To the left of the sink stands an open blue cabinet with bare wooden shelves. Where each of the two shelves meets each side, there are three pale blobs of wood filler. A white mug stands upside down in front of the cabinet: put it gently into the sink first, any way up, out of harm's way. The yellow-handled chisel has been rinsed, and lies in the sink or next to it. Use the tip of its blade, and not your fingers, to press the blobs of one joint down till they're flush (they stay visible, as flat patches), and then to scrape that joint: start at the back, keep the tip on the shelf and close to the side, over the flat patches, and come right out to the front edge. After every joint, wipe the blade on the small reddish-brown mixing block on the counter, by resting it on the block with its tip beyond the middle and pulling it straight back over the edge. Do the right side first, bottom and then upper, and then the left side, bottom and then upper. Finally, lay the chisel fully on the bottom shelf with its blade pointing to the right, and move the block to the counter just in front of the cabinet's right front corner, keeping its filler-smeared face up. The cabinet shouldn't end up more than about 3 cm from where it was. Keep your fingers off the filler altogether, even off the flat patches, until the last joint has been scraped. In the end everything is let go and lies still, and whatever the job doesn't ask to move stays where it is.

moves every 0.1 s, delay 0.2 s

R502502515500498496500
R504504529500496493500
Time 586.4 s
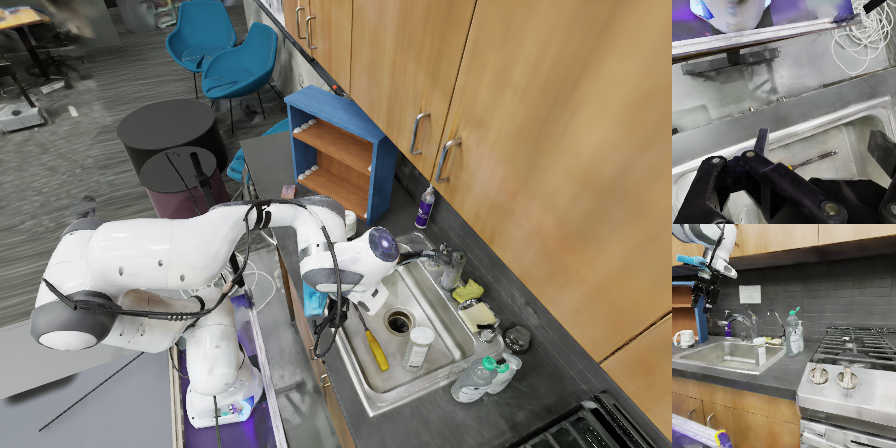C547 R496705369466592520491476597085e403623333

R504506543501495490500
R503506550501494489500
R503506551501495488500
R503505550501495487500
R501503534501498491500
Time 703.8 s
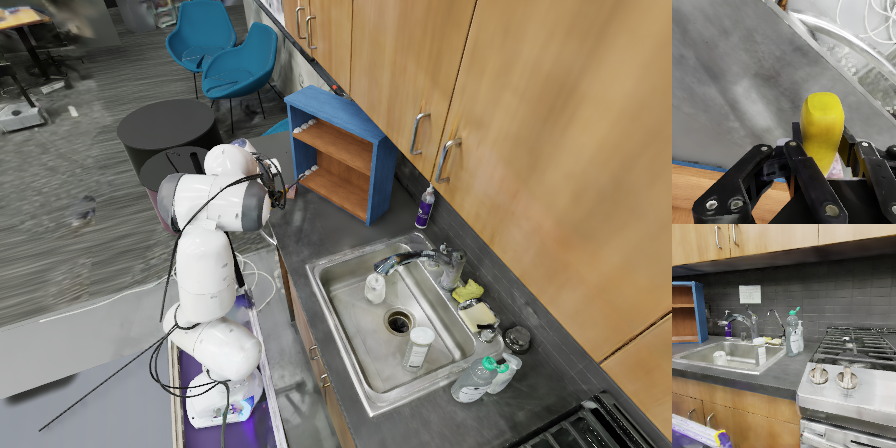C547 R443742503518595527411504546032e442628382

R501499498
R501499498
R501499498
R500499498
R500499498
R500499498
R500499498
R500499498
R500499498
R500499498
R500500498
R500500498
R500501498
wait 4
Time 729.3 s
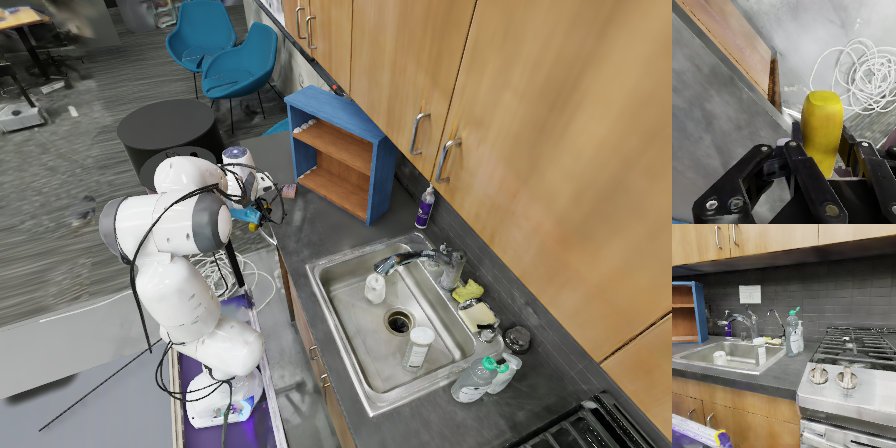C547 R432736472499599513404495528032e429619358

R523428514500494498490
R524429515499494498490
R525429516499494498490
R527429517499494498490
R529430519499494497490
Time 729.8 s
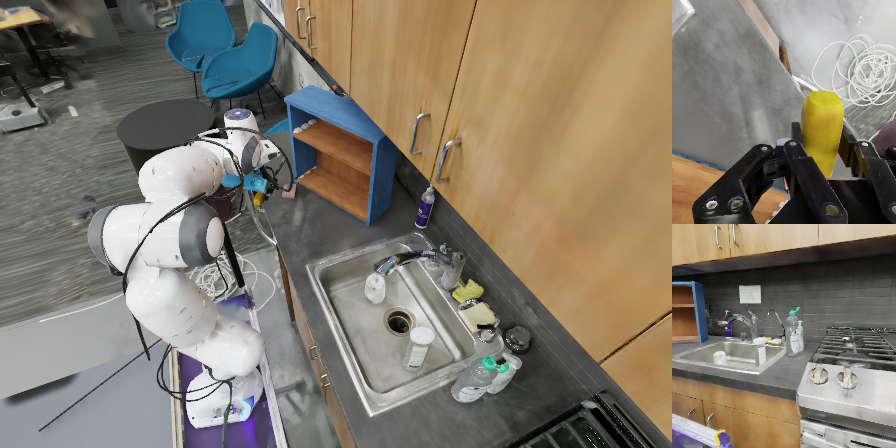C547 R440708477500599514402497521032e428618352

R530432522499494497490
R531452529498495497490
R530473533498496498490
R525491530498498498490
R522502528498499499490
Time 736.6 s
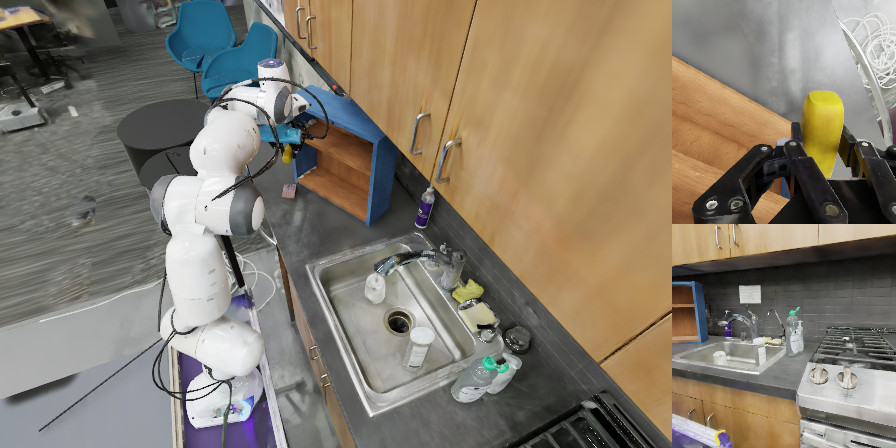C547 R463690507502599515401500514032e441625378

R504497491
R504497491
R504497491
R504497491
R504497491
R503497491
R502498493
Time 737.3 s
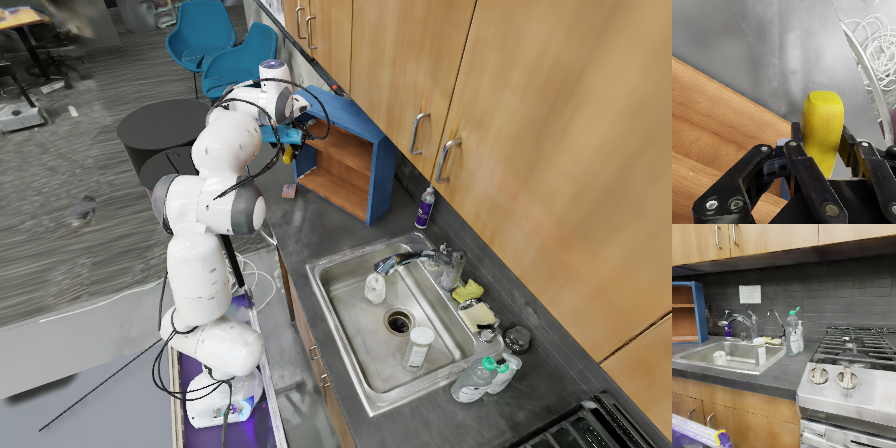C547 R463690507502599514401500513032e441626379

R501499495
R501499496
R500499497
R500499497
R500499498
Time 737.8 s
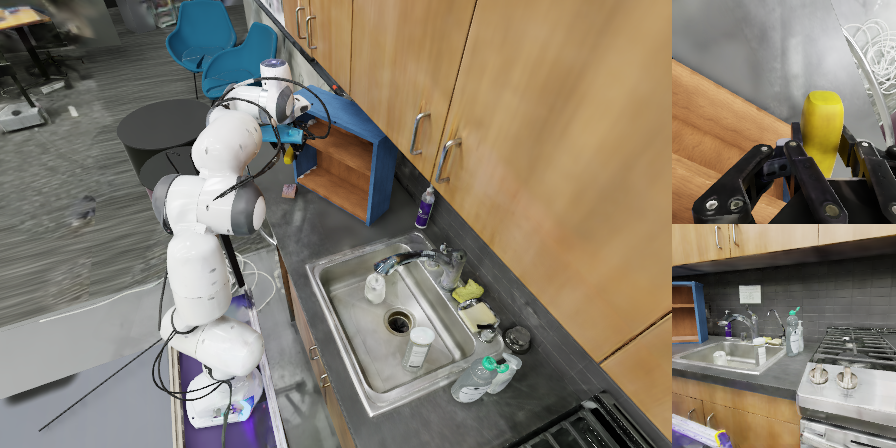C547 R464690506502599513401500513032e441626379

R500500498
R500501498
R500502498
R500502499
R500502499
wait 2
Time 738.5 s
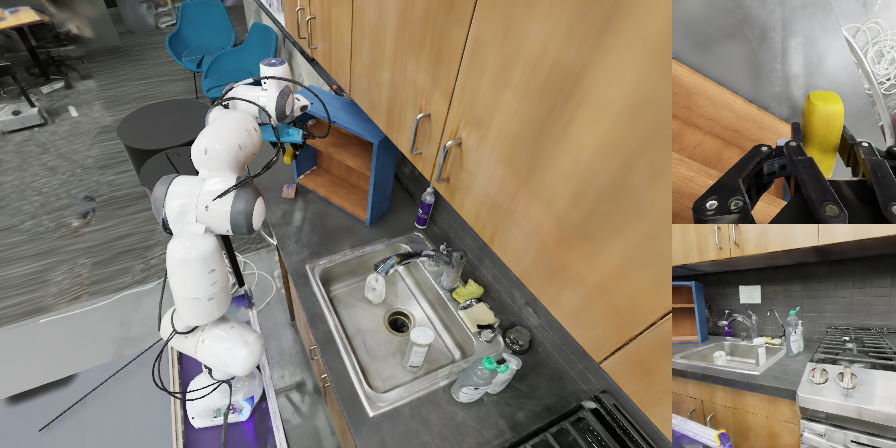C547 R464690506502599513401500513032e441626378

hold
R500503500
R499506501
R499509502
R499511504
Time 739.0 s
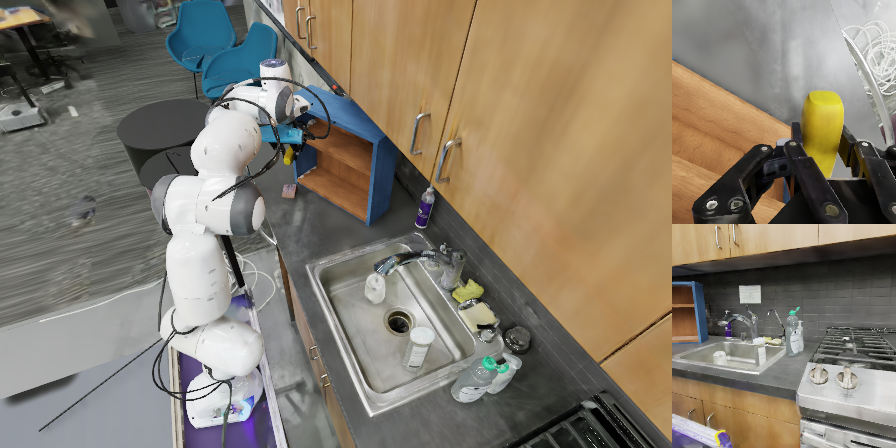C547 R464690505502599512401500513032e441626378

R499510504
R498508507
R497506510
R498505513
R499505516
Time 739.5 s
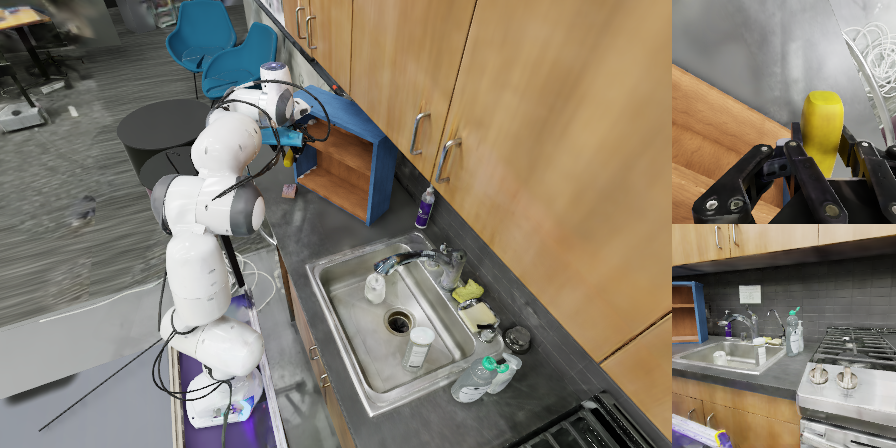C547 R463692505502599512401500513032e441626378

R500505516
R500505515
R500504515
R500504515
R500504515
R500503515
R500503513
R500501510
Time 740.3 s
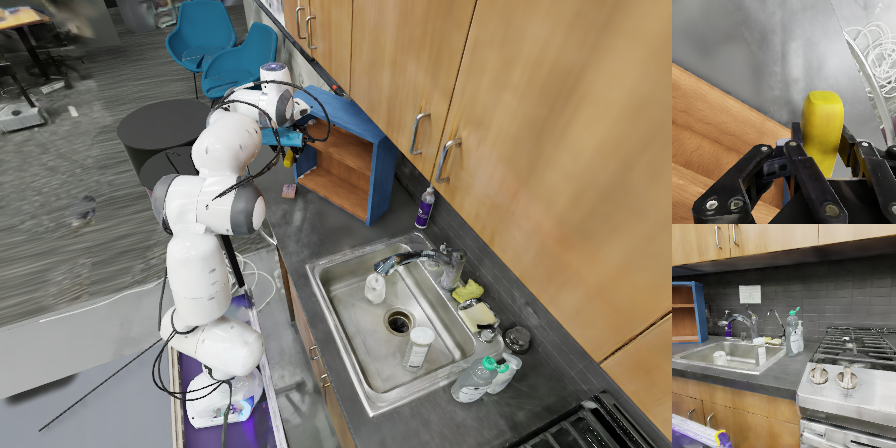C547 R463693506502599512401501513032e441626379

R500500506
R499498503
R498498501
R498498500
R498498499
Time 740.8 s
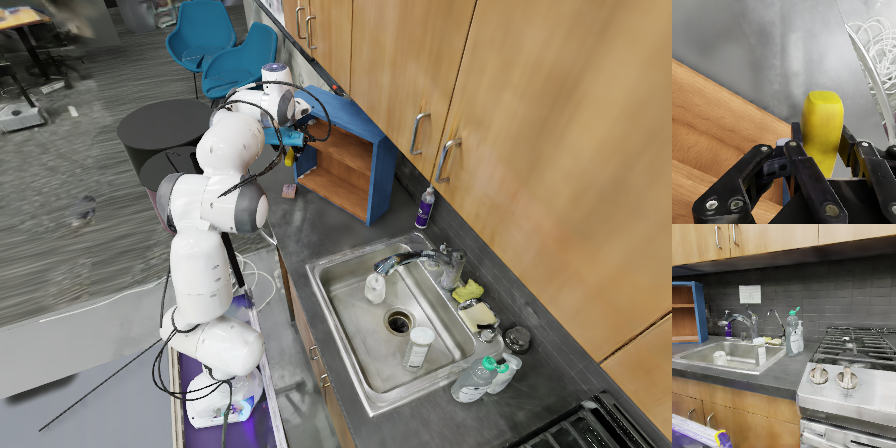C547 R464694509502599513401500514032e442627381

R499498499
R499498499
R499499498
R499499498
R499499498
R499499498
R499499498
R499499498
R499499498
R499499498
R499500498
R499500498
R499500498
R499500498
R502494495
R505487493
R510485498
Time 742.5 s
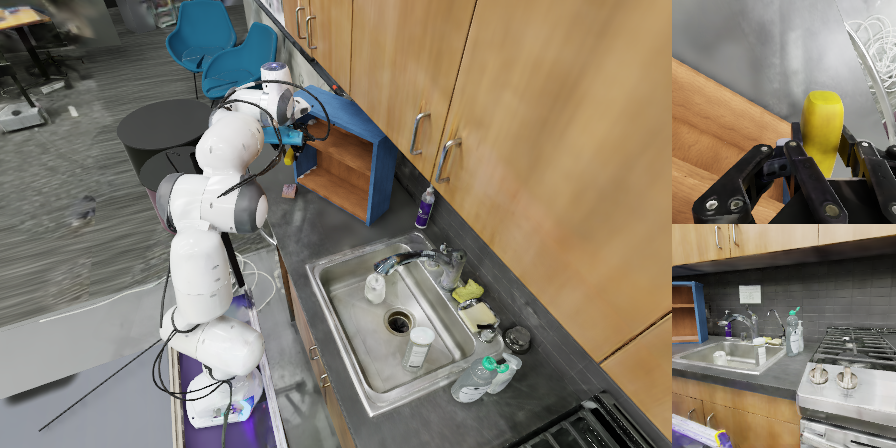C547 R463693509502599513401500514032e442627381

R513486504
R515490509
R515495511
R512500511
R511505512
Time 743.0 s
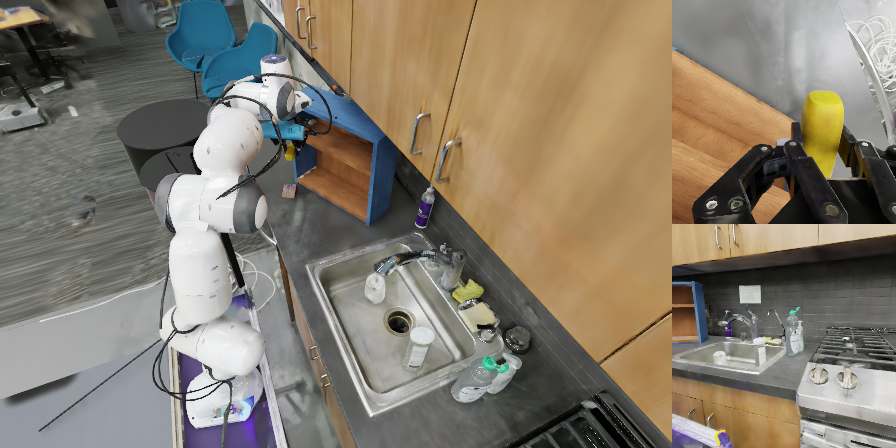C547 R466687509503599514401501513032e442627381

R511508512
R511510512
R511510512
R511510512
R510508510
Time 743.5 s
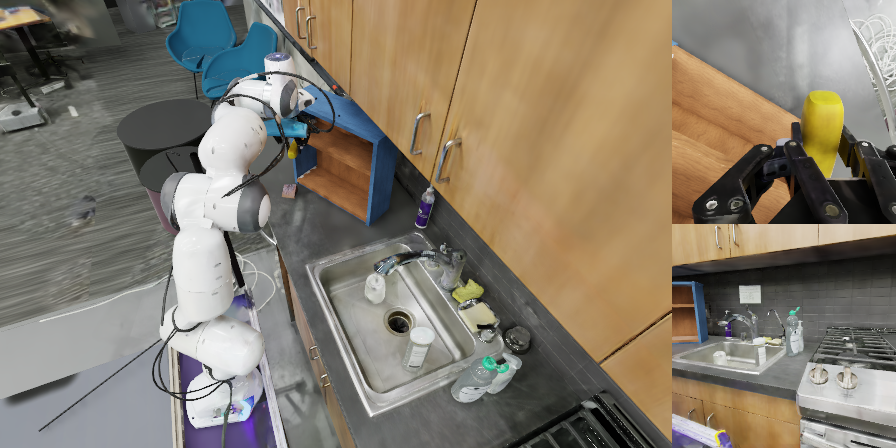C547 R467688511503599514401501513032e443629384

R509506508
R508504506
R508504505
R507503504
R505503502
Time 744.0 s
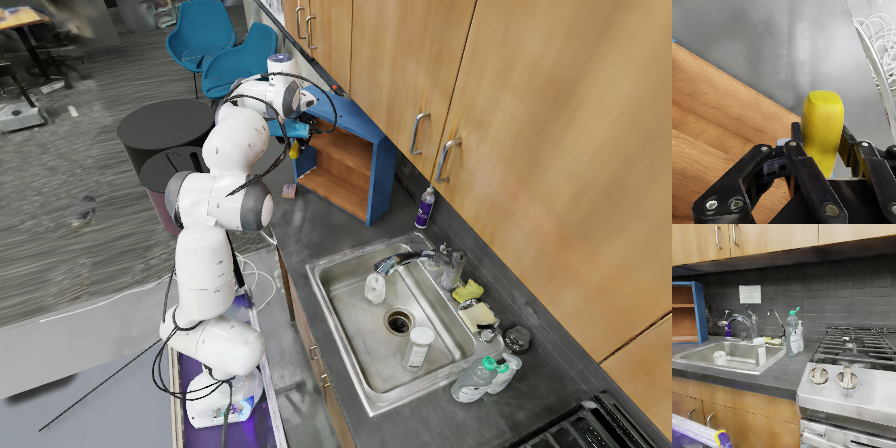C547 R468689513502599513401500513032e444630386

R503502501
hold
hold
hold
hold
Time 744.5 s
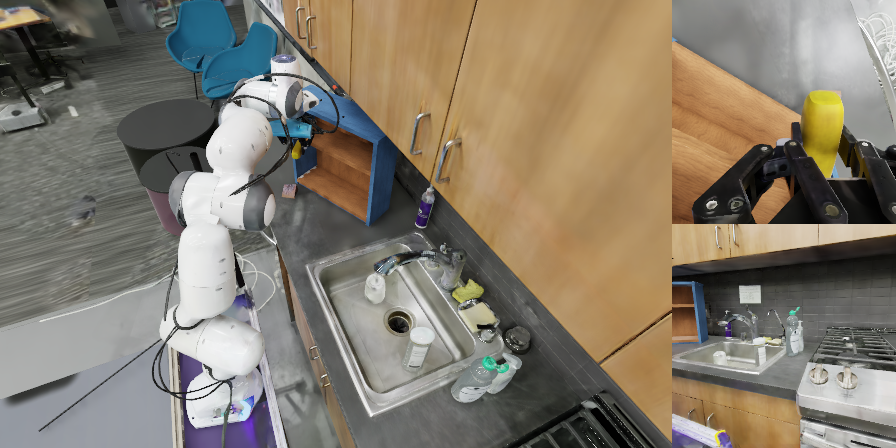C547 R470690514502599513401500514032e444631387

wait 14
R499503499
R499507499
R499510500
R499512501
R499510502
R499508506
R498506510
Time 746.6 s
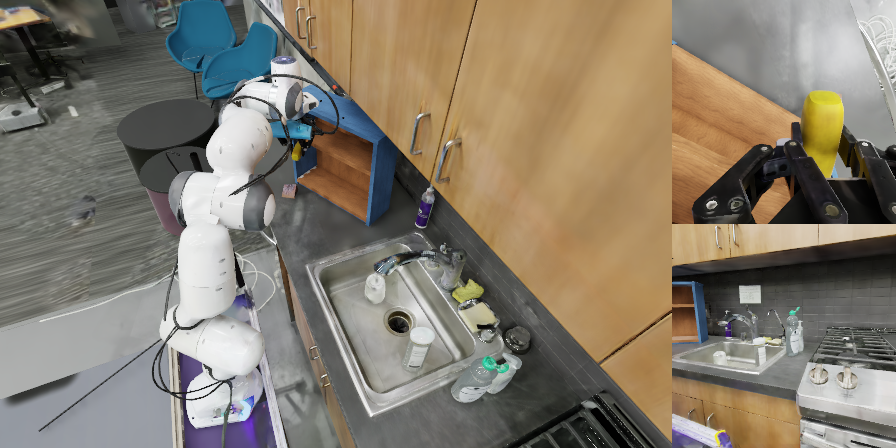C547 R470692513502599512401500513032e444631387

R498505510
R499505513
R501506515
R501506515
R501506515
R501505515
R501504515
R501504514
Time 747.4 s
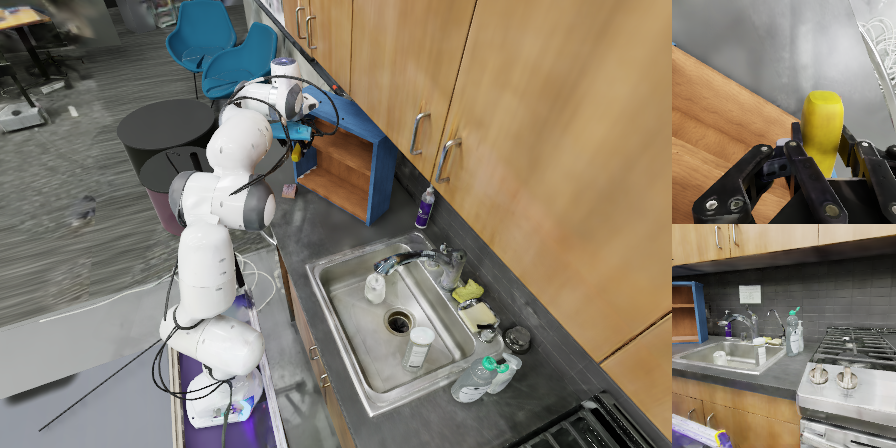C547 R469693513502599511401500513032e444631388

R501502510
R501500506
R499498503
R498497502
R498498500
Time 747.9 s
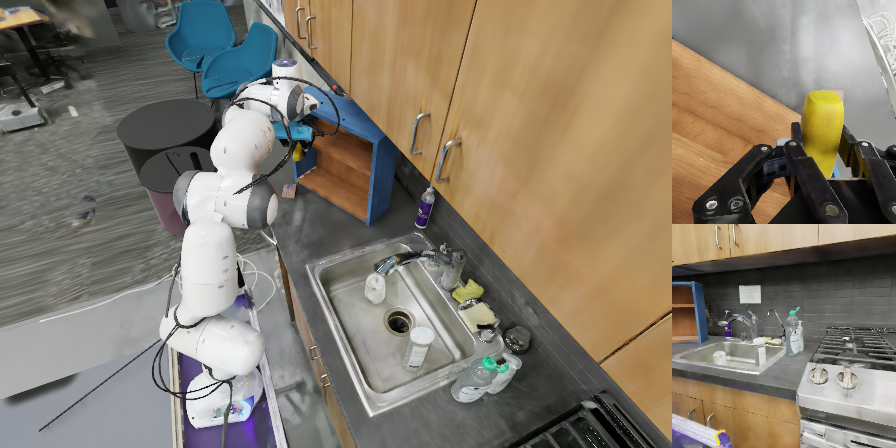C547 R470694516502599512401500513032e445633390

R498498500
R499498500
R499498499
hold
hold
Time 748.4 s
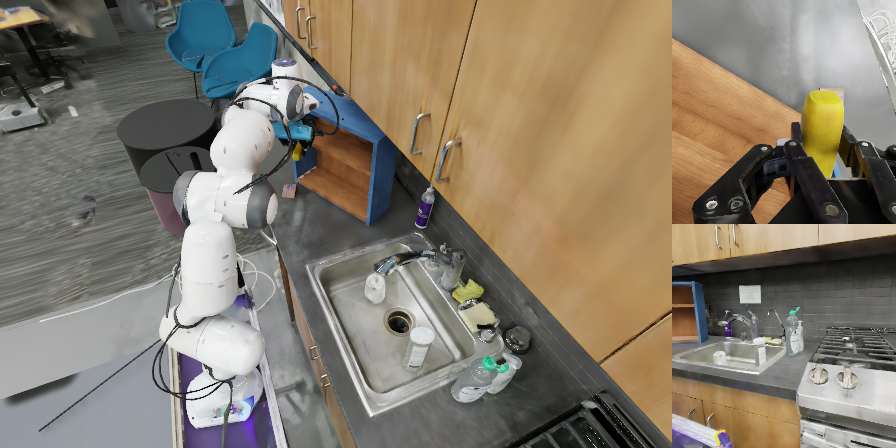C547 R470694517502599513401501514032e445633390

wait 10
R499501499
R498505497
R498508495
R496510492
R494511488499500501490
R491509482
R489507477497500501490
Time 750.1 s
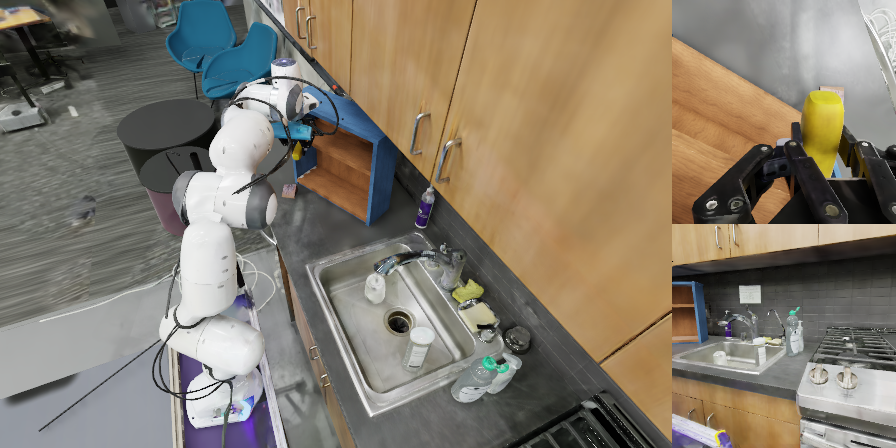C547 R470694517502599514401501514032e444632389

R489505474497500501490
R490503472497500500490
R489504471
R489505470
R489507471
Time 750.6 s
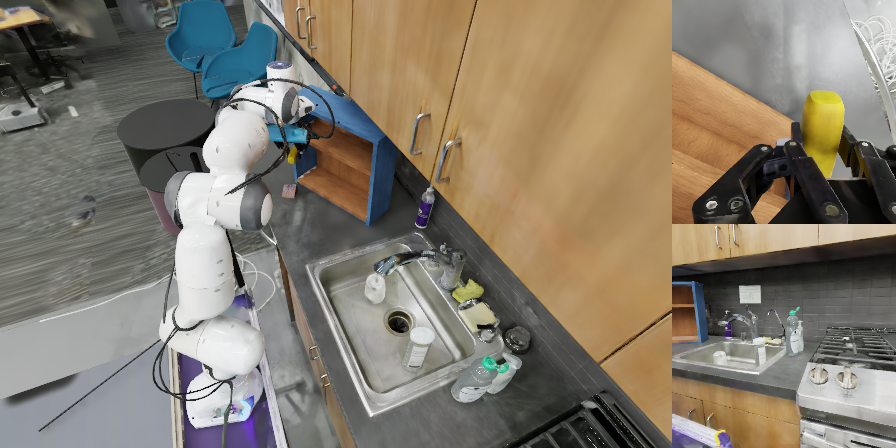C547 R466694512502599512401500513032e443630385

R488508471
R488509471
R488509471
R487509471
R487508472
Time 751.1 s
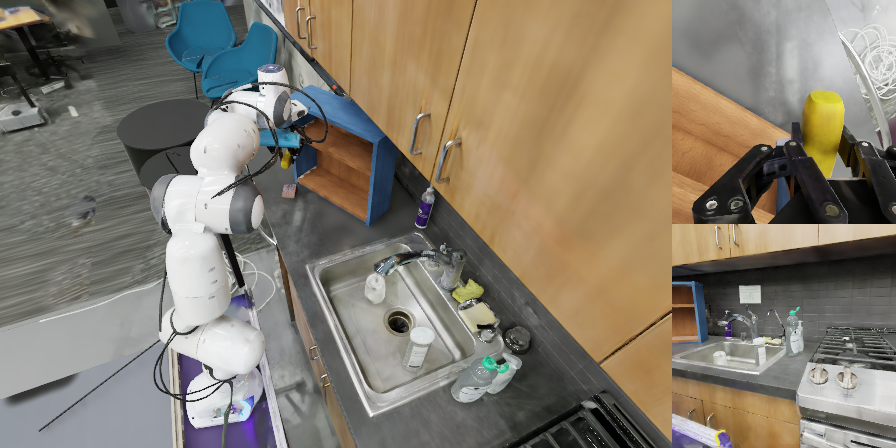C547 R460695505502599511401500512032e440626379

R487508472
R487508472
R487509472499503500490
R487509471499503500490
R486509470499503500490
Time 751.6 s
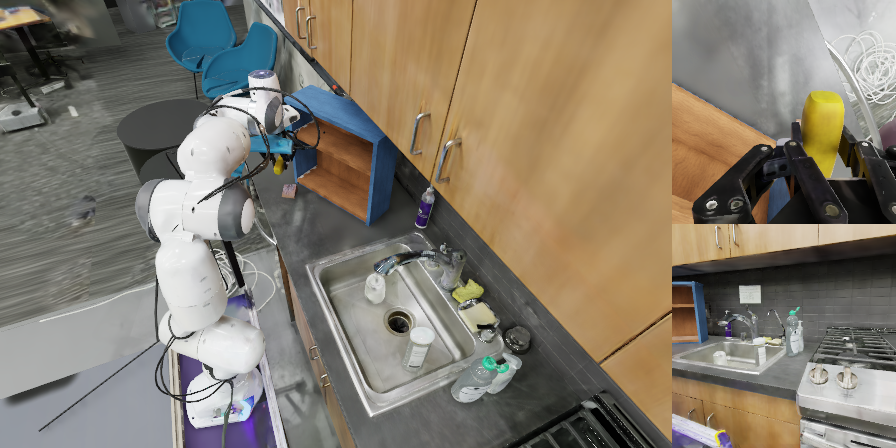C547 R454695497501599511401500511032e436622371

R486508469499503500490
R483514468498504500490
R482520469498505500490
R482532475497506501490
R482542481495508502490
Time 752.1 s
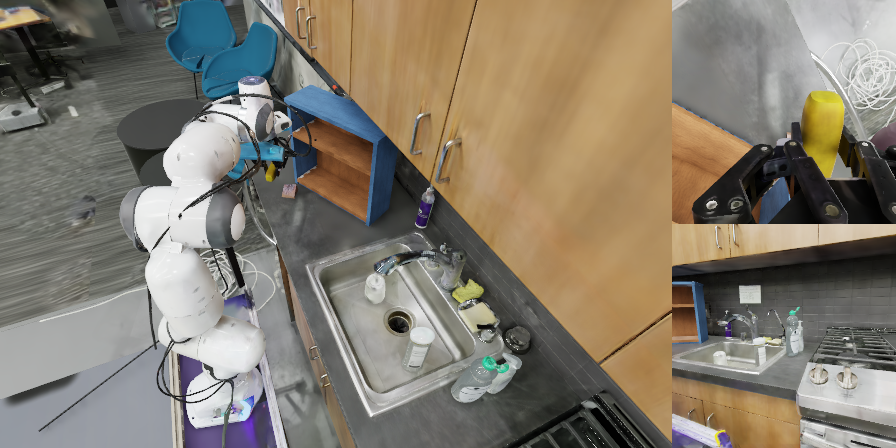C547 R448697490501599510401500511032e434620365

R485545486495508502490
R487548492494508502490
R487550497493509503490
R487552500493509503490
R491541502494508502490
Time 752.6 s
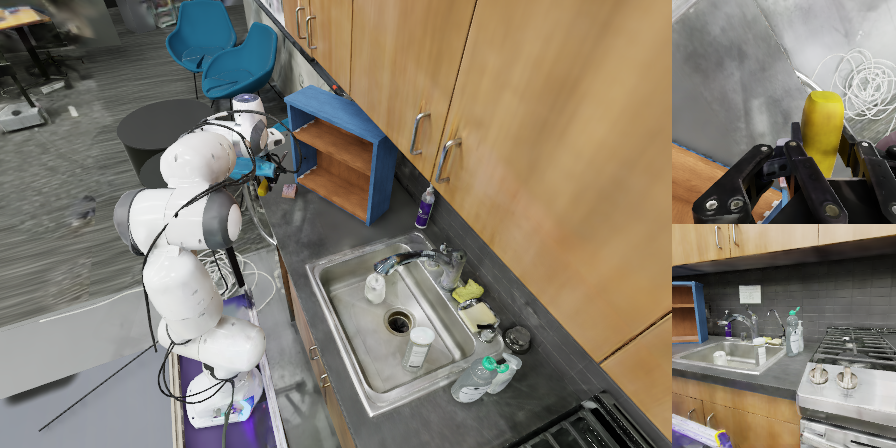C547 R441710485499600505401498516032e433620364

R491540502494508502490
R491538502495507502490
R491536502495507502490
R491534502495507502490
R493530501495506502490
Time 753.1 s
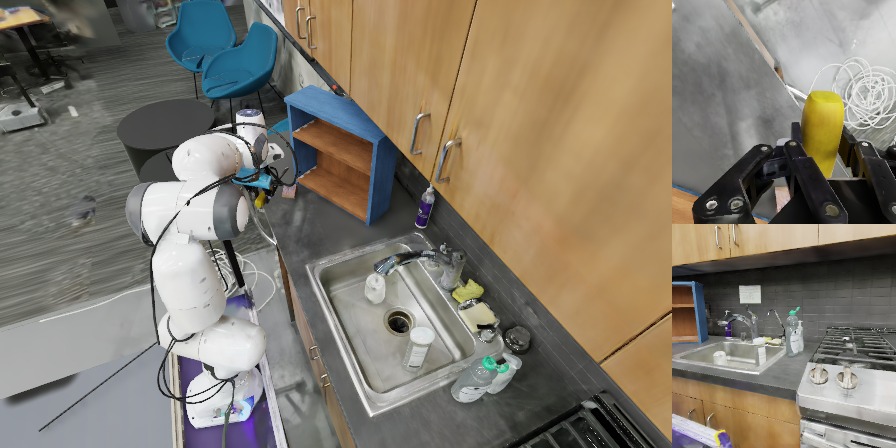C547 R437724485496600499403496522032e434622371

R495525501496505501490
R497521501497505501490
R499517502498504501490
R499516501498504500490
R500515500498504500490
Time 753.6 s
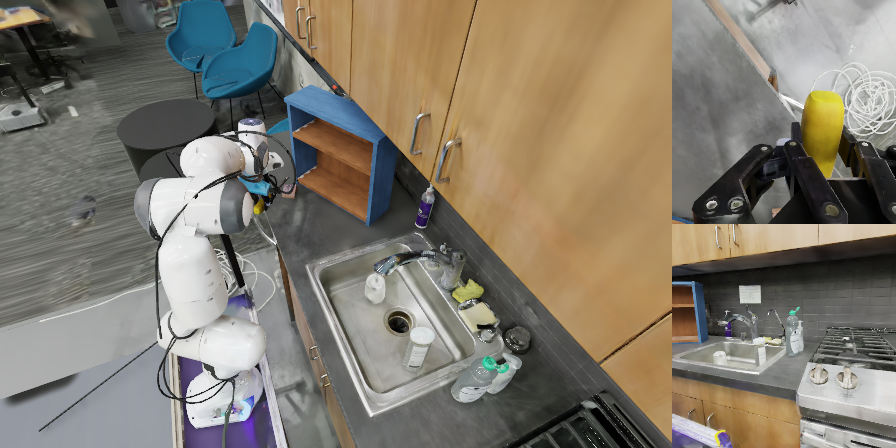C547 R434733486493600495403495526032e435624376

R500515500498504500490
R500515500498504500490
R500513499498503500490
R500510499499503500490
R501508499499503500490
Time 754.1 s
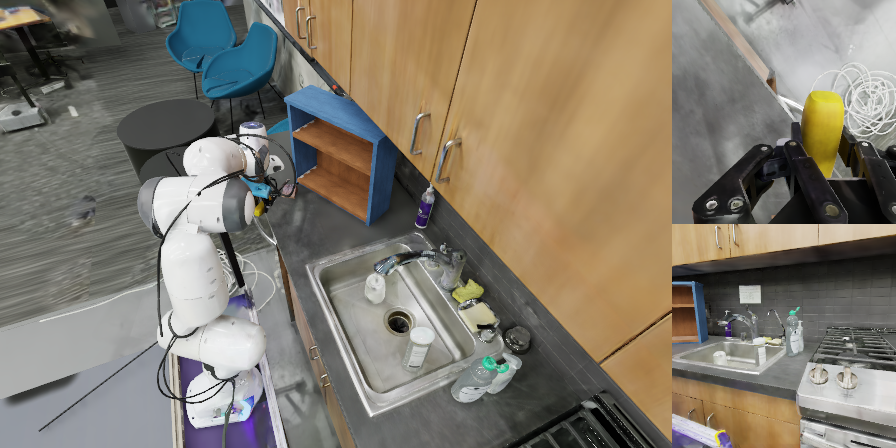C547 R434736486493600495404495526032e435625378

R501507498499503500490
R501506497498503500490
R501506497498503500490
R501506497498503500490
R501504498
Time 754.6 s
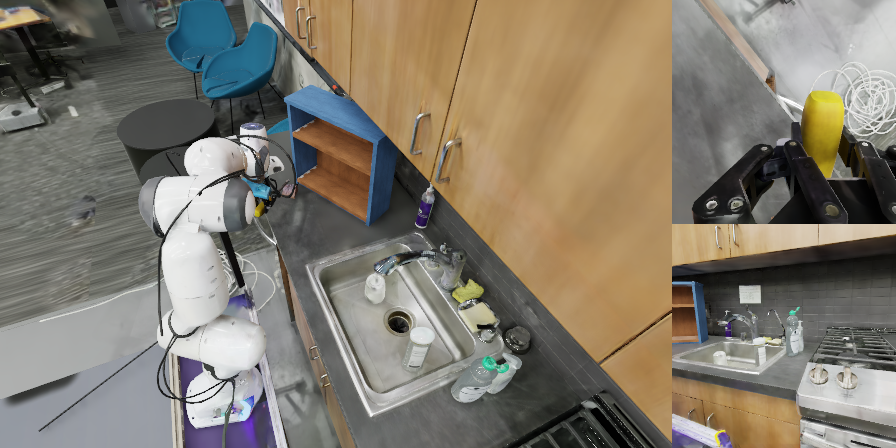C547 R434737486493600495404494527032e436625379

R501502498
R501500499
R502499499
R501499499
hold
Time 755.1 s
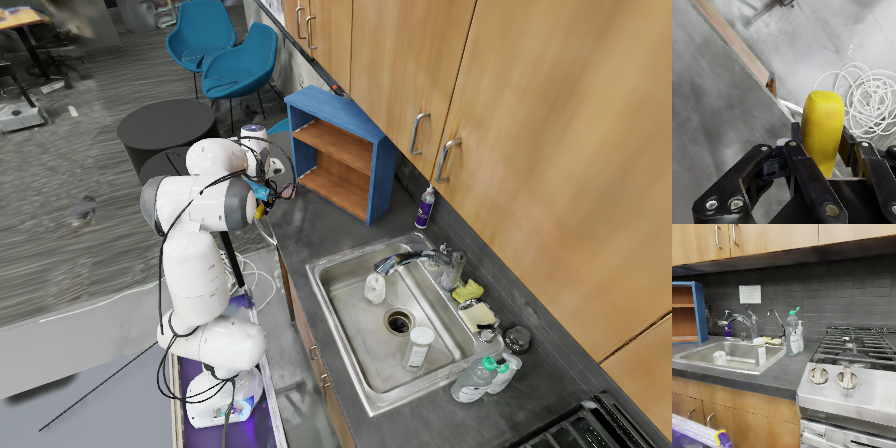C547 R434739486493600494405495530032e436626380

hold
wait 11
R501507501500498500490
R501514502500496500490
R501520502500496500490
R501524502500496500490
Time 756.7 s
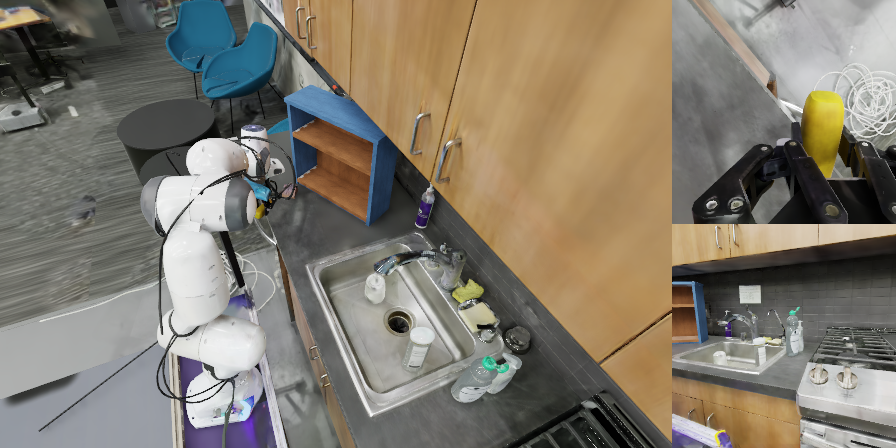C547 R434739486493600493404495529032e436626380

R500525503500496500490
R500525505501497501490
R499524506502497501490
R499524506503498501490
R499520504503498500490
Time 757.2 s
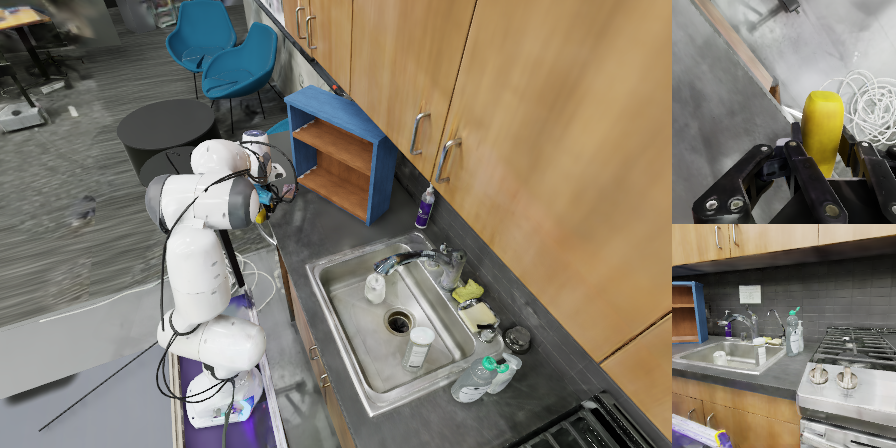C547 R435745485493599490404496528032e437627383

R498517501503498500490
R497514496502498500490
R495512492502498500490
R494512488
R493511484502498500490
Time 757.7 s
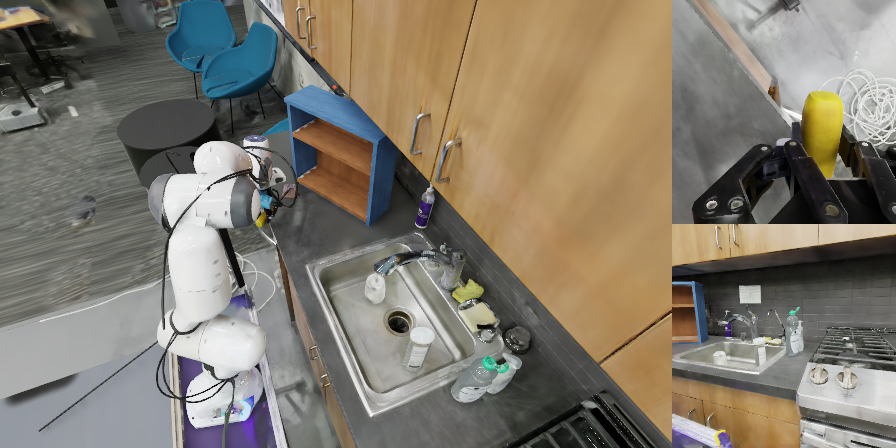C547 R434749484493599491404496527032e437628384

R492509482502498500490
R492507480503498500490
R491506480503499501490
R491506480503499501490
R490504479503499501490
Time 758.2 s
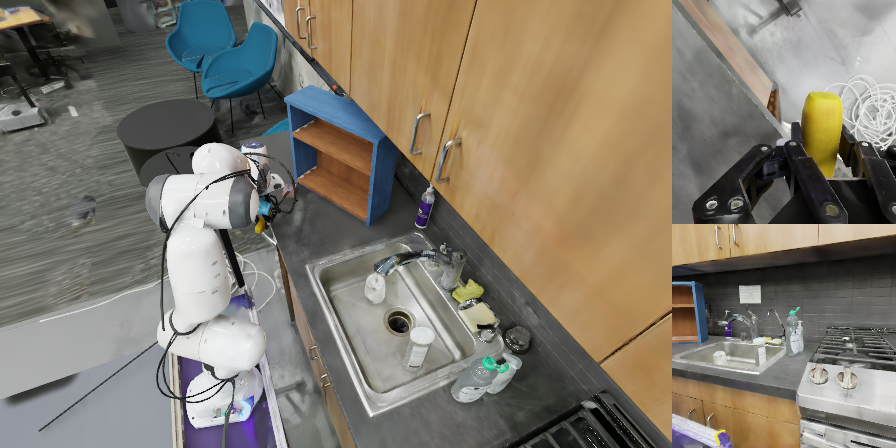C547 R433752479494599490404497526032e436627382

R489503478503499501490
R488501477504500501490
R487499476504501502490
R484486483507508503490
R482473491509514503490
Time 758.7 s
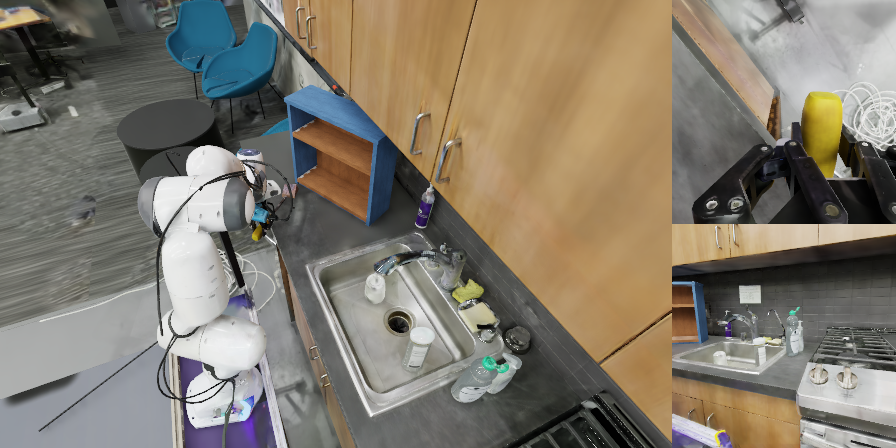C547 R431754472495599489403497525032e435625378

R483464502512520504490
R485460509513523504490
R494468516513525504490
R502477521513526504490
R512489527512527505490
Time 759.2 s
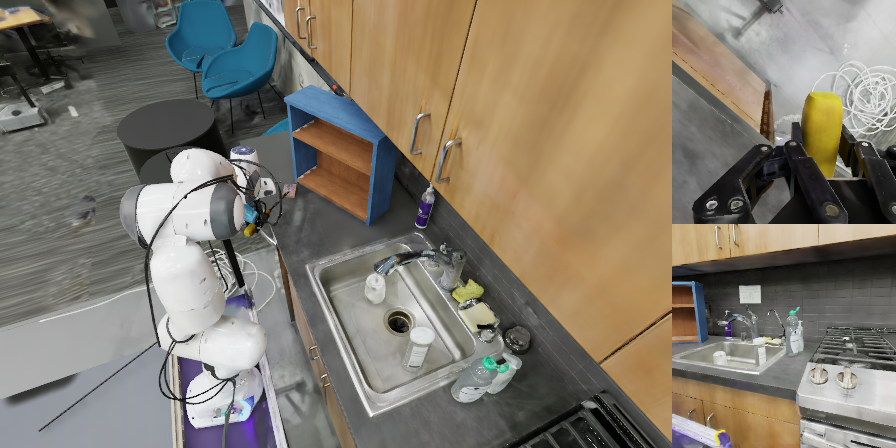C547 R426743473490600501411491545032e432621369

R521497531512527505490
R527501535512527505490
R530504537512527505490
R529506539512527505490
R528506541512527506490
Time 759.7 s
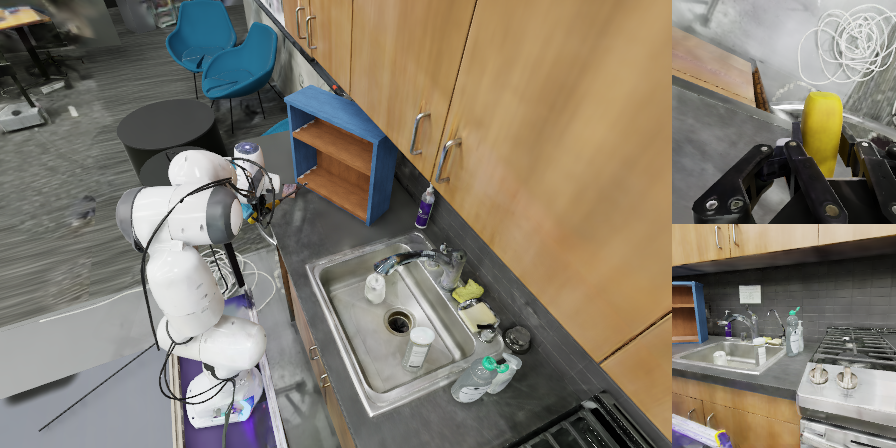C547 R432739482490598517428481566032e433621367

R528505543511527506490
R529504545511527505490
R530504546512527505490
R530504547512526505490
R530505546512526504490
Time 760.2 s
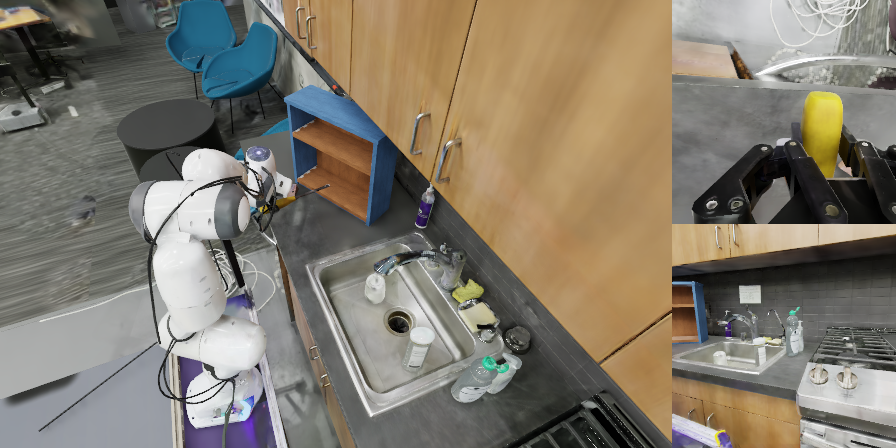C547 R443740495493594534457467584032e435623373

R530505547511526504490
R529504547511526504490
R529504547512526503490
R530504548512526503490
R531504547512526502490
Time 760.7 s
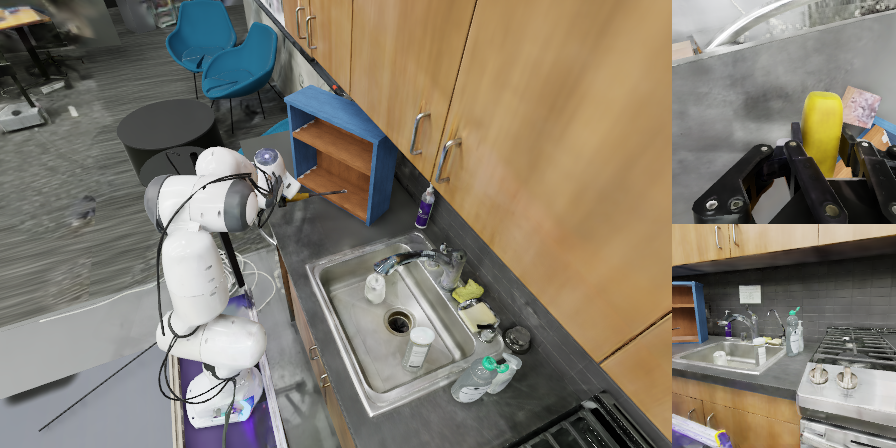C547 R453740507500589545484456588032e437627381

R531504548512526502490
R531503548512525502490
R532503549512525501490
R534503550512524501490
R527502542510518500490
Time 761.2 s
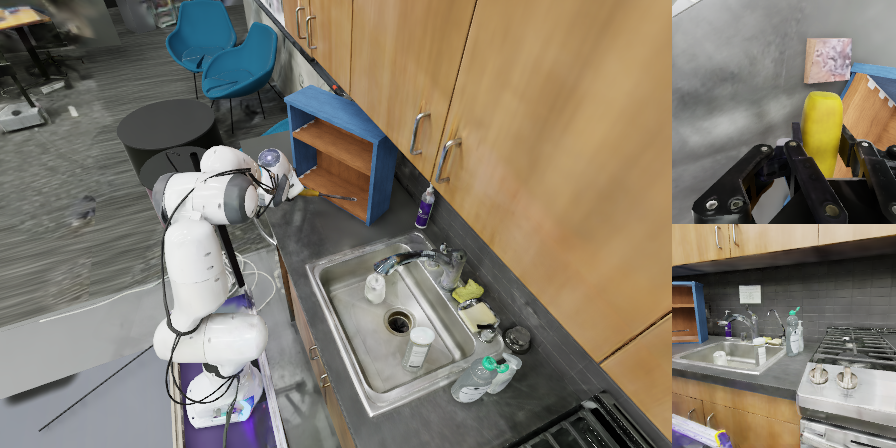C547 R463741520512584553516446583032e434633391

R528503542509514499490
R531503542508512499490
R528501536507509499490
R531503537506506498490
R533505537504504498490
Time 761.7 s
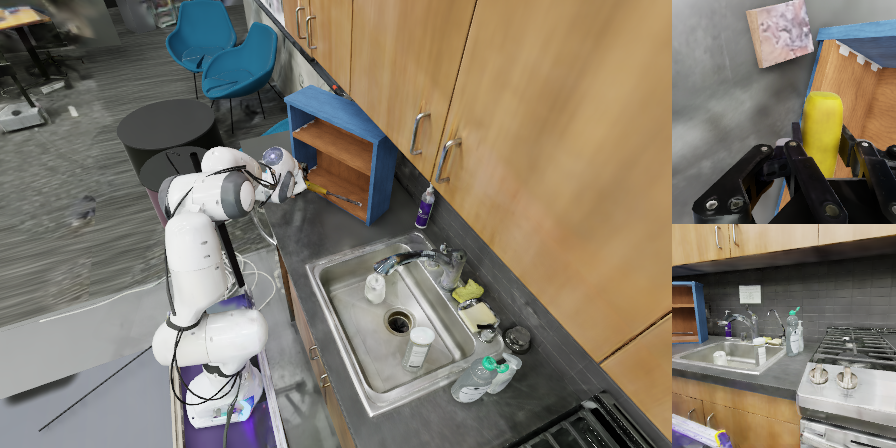C547 R473743532521580556533441573032e431641401

R528504530503503499490
R527506529
R524506528
R521506527
R517505524
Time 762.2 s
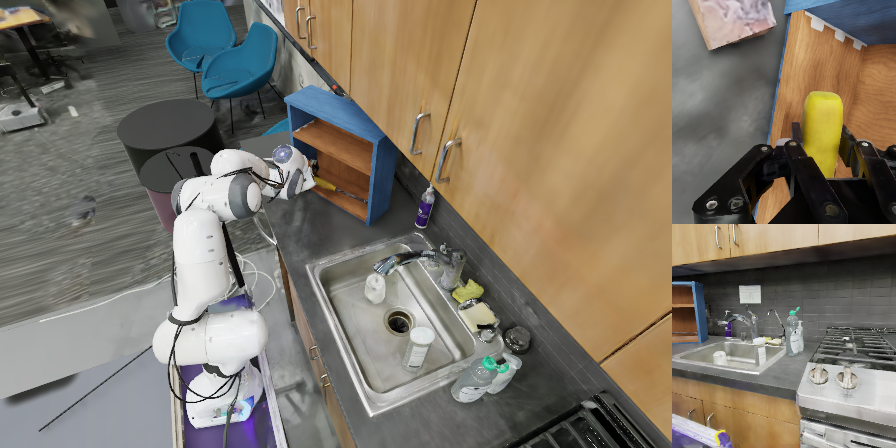C547 R483744540525579556537438569032e433648408

R514508519502498498490
R510510516502498498490
R508511513501498499490
R506508512
R505507510502498499490
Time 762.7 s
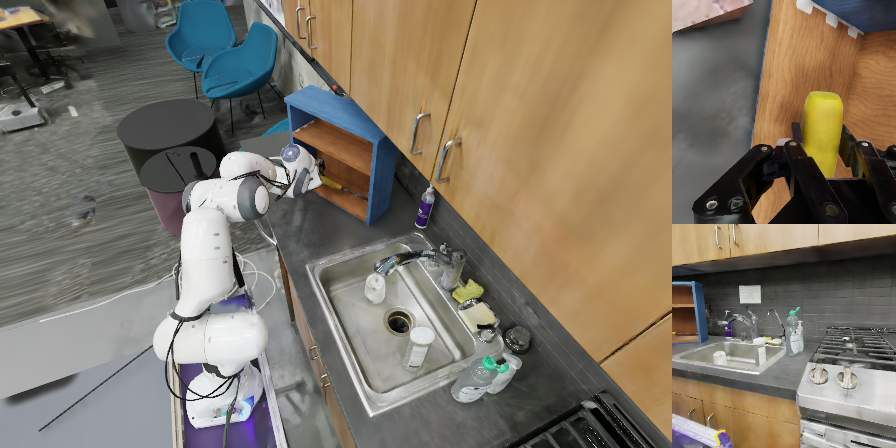C547 R488748544525579556538438569032e436653411

R504507508502498499490
R503508507502498499490
R504508507502498498490
R504505507502498498490
R503502508503498498490
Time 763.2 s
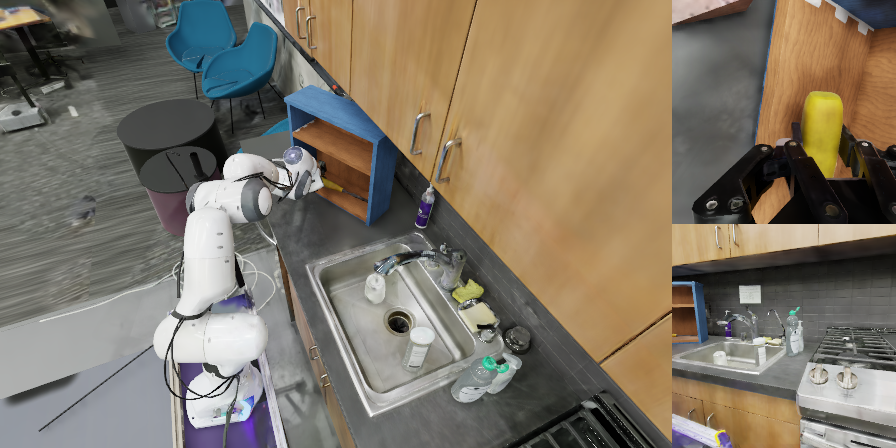C547 R489750545524579556538439570032e437655413

R503500509503498498490
R503500508503498498490
R503500508503498498490
R503500508503499498490
R502500507503499498490
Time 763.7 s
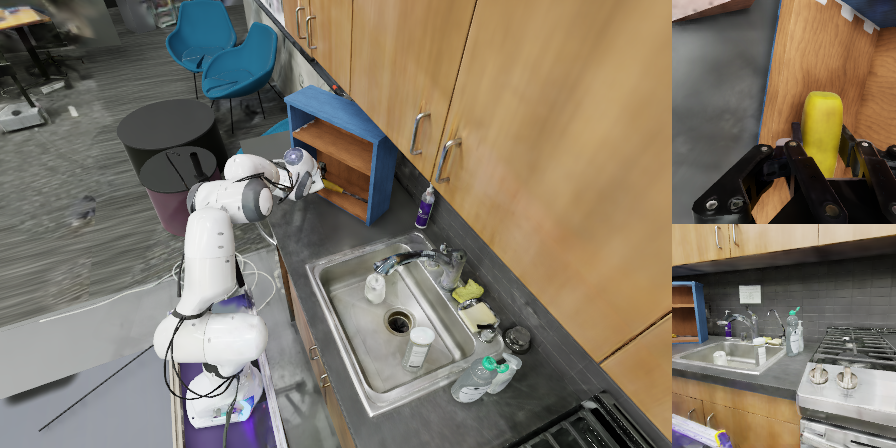C547 R489751545524579556537439570032e437656413

R502500506
R501500504
hold
hold
hold
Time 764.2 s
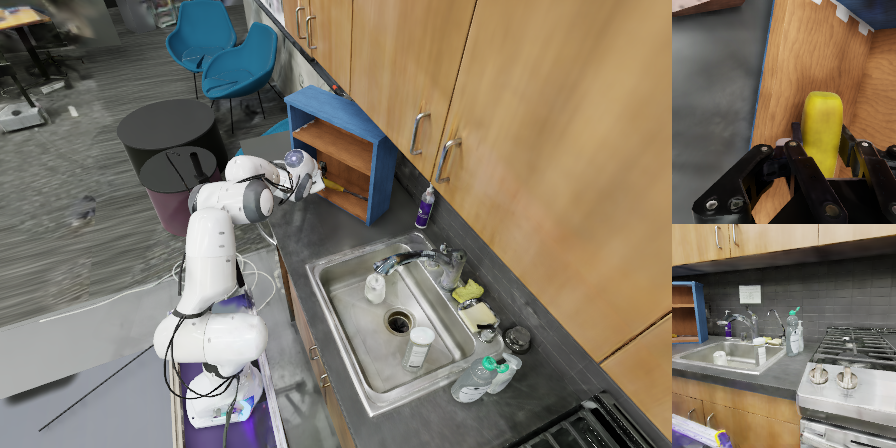C547 R490752547525577558536437569032e437657414

hold
R500499498
R499499498
R499499498
R499499498
R499499498
R499499498
R499499498
R500499498
R499499498
R500499498
R500499498
R500499498
R500499498
R500500498500500500514
R500500498499500500513
R500500498499500500513
R500501498499500500507
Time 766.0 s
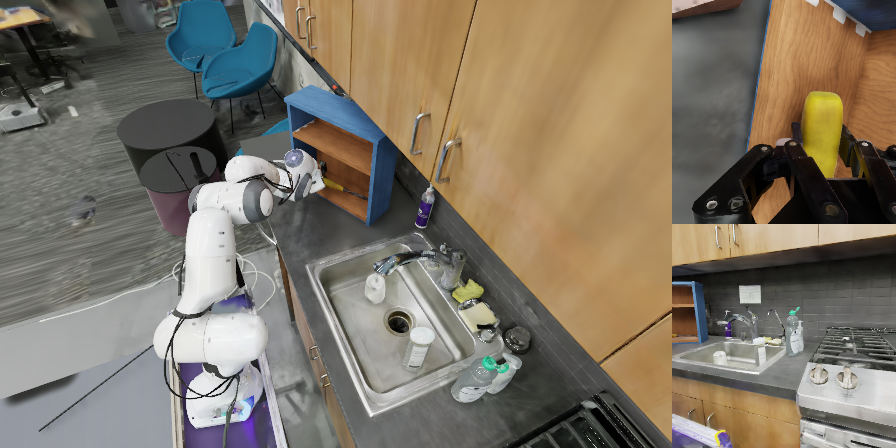C547 R490751547525577558536437569038e437658414

R499503498
R499504497
R499504498
R499503498
hold
